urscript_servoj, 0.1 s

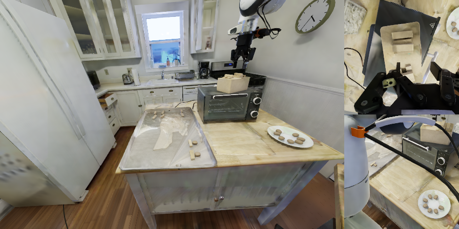R joints -34 17 11 -84 -7 103 -89, 595 -278 353, 0 -4 -100, -93 37 -1, 65. Camera 298 483 428, 71 -53 -47, -63 -78 -7
servoj([-0.5879, 0.3041, 0.1962, -1.4729, -0.1158, 1.7958, -1.5470])
rq_move(66)

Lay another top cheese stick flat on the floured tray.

servoj([-0.6078, 0.3846, 0.1962, -1.3589, -0.0885, 1.7448, -1.6148])
rq_move(65)
